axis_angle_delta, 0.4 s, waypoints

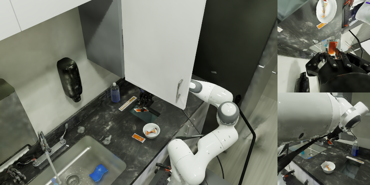R 406 -197 256, 7 66 -74, -85 43 30, 39. Camera -178 678 1419, 41 -59 -70, -82 -57 0

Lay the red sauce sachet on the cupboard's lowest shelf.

position: 1.4 -7.8 15.3; rotation: -0.36 -0.12 -0.92 16.8; gripper: 0.0
